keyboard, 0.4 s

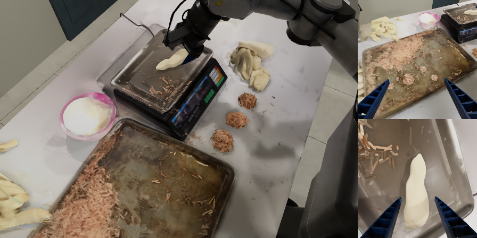R 12 634 648, -38 92 9, -56 -31 77, 62. L 4 501 -85, -51 58 63, 78 -1 63, 101. Camera 770, 2 86 52, 100 -2 0

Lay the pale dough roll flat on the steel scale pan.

R> r47 s1 z39
